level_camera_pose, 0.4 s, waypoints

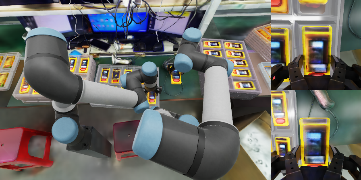R 246 719 507, 0 100 1, 100 0 -6, 55. L 104 861 433, 13 99 0, 99 -13 -6, 55. Camera 925, 0 88 48, 100 0 0
R562680377500600501600500494055 L526715358513599500599487494055

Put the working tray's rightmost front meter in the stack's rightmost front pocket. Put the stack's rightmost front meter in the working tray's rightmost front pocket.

R562680377500600501600500494044 L526719358513599499599487494044
